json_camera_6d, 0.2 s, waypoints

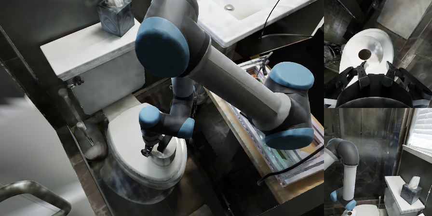R -40 176 1051, 1 52 85, -50 74 -44, 62. Camera 1162, 0 -55 -84
{"arm": {"position": [-0.040, 0.176, 1.051], "rotation": [0.866, 0.422, -0.268, -0.500, 0.743, -0.445], "gripper": 0.062}}

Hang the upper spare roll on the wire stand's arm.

{"arm": {"position": [-0.032, 0.183, 1.052], "rotation": [0.868, 0.418, -0.267, -0.496, 0.747, -0.444], "gripper": 0.062}}
